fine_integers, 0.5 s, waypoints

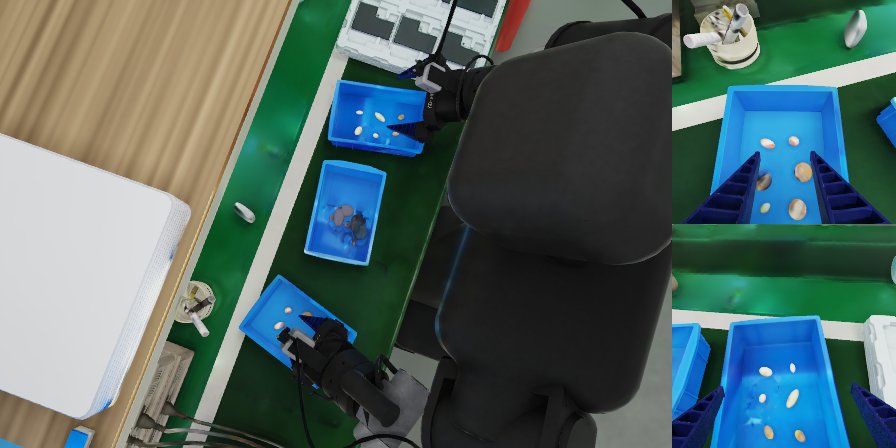R 222 -257 125, 82 14 -56, 15 -99 -2, 103. L 257 223 101, 71 -20 -67, -27 -96 0, 45. Camera 204 133 1077, 5 -13 -99, -94 -34 0
22172,-25663,12461,-26942,-1908,-14246,10340,25680,22337,10113,27514,-3743,12146,4495

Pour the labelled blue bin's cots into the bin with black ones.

21781,-26257,12469,-26966,-1917,-14229,10340,26304,18330,9842,27789,-3969,11512,4374
